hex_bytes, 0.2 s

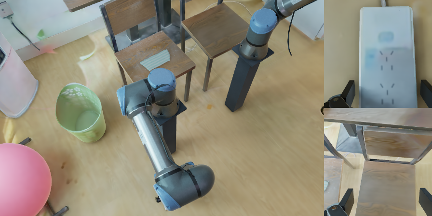R 289 724 1366, -27 89 37, 80 0 60, 88. L -32 1697 392, -11 94 32, 95 0 32, 88. Camera 1289, -3 86 51, 100 4 0

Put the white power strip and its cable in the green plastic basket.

800800800800800800000809802823800800800000
